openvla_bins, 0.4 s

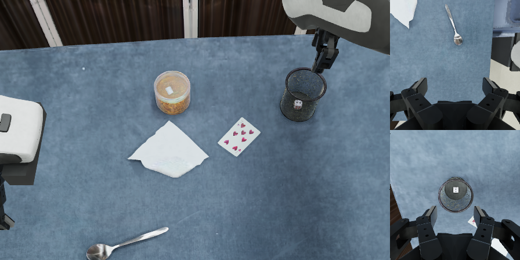R 240 -148 840, 0 48 88, -14 87 -47, 57. L -253 85 597, -1 49 87, 1 87 -49, 85. Camera 868, 0 -47 -88

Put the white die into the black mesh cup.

128 129 129 129 129 128 254 128 128 128 128 128 128 255
